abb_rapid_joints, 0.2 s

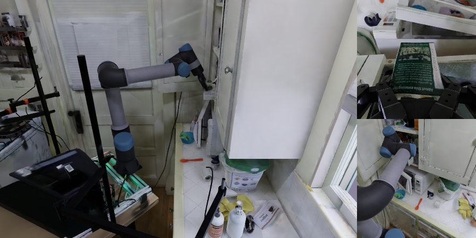R joints -204 -93 90 -115 -102 201, 555 -162 457, 33 -39 -86, 75 66 0, 62. Camera -518 -1015 969, 61 63 -48, 72 -69 0
MoveAbsJ [-204.3,-93.0,89.6,-115.2,-102.4,201.2], vmax, fine, tool0;
g_MoveTo 62.1;

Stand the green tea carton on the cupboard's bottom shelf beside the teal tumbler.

MoveAbsJ [-204.3,-92.2,89.0,-115.5,-102.4,201.2], vmax, fine, tool0;
g_MoveTo 62.0;
